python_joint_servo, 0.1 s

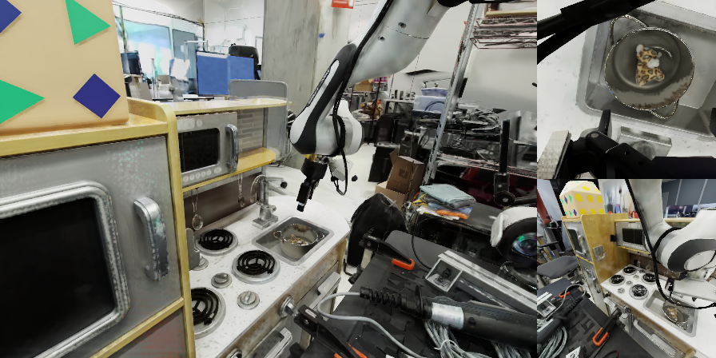R joints -21 52 -1 -100 14 161 -52, 626 -265 113, 16 0 -99, -30 95 -5, 88. Camera 215 401 495, 61 -71 -36, -75 -66 5
arm.servo_j([-0.375, 0.916, -0.026, -1.737, 0.237, 2.807, -0.913])
arm.gripper.move(0.088)

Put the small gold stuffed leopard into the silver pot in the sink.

arm.servo_j([-0.371, 0.875, -0.037, -1.785, 0.227, 2.790, -0.923])
